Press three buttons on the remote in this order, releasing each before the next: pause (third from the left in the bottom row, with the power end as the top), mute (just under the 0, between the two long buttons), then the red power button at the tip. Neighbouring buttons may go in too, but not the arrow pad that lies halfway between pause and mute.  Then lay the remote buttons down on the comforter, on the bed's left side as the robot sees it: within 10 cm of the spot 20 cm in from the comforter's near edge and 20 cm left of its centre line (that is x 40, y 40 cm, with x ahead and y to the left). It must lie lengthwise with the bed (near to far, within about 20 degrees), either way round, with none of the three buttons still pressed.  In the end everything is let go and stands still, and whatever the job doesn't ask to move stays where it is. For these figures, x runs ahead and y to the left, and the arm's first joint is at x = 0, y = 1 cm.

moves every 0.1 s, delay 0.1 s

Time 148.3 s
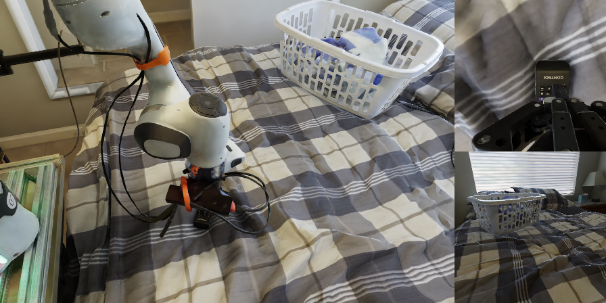C545 R486668363493600503402493520000e426508358

hold
hold
hold
hold
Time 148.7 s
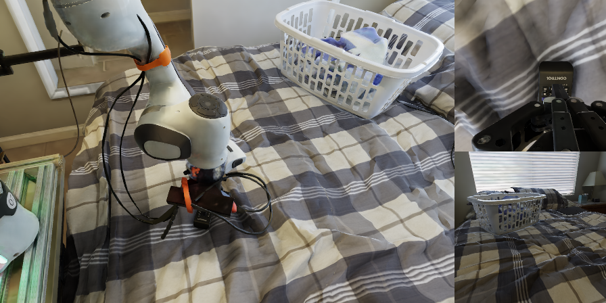C545 R486668363493600503402493520000e426509358

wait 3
R503504500
R506507499
R505513499
R504517499
R501519500
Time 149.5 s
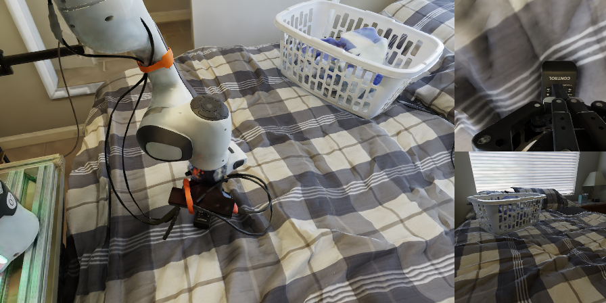C545 R488670363494600503402493520000e428510358

R500518500
R500516500
R501511500
R501512500
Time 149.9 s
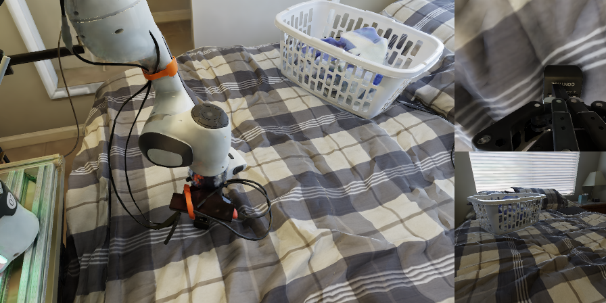C545 R487673362494600503402493520000e431512359

R501514500
R500517500
R500518500
R500517500
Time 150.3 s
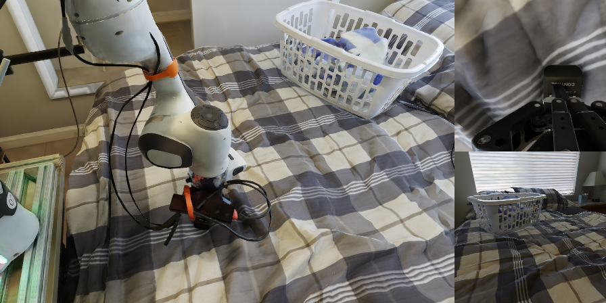C545 R488674362494600504402493520000e431513358

R500517500
R500517500
R500517500
R500517500
R500517500
R500517500
R500517500
R501500500
R502484499
R504480513498500502500
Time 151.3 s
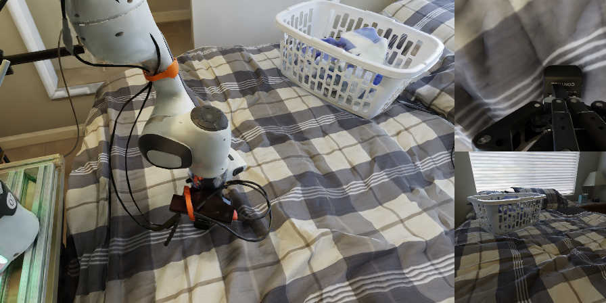C545 R488674362494600504402493520000e431512358

R505477527497500503500
R504477536497500503500
R502482544497500503500
R501486545497501502500
